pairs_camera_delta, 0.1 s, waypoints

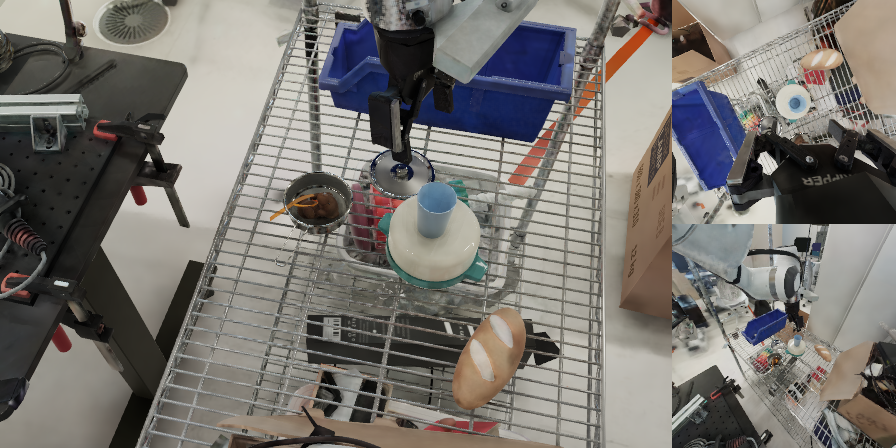R 101 -101 797, 18 65 74, -57 68 -45, 85. Camera 823, 0 -56 -83

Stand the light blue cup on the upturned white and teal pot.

position x=-8 y=+2 z=-1 rotation rx=-0.2 ry=+0.2 rz=-0.4 grip=-1
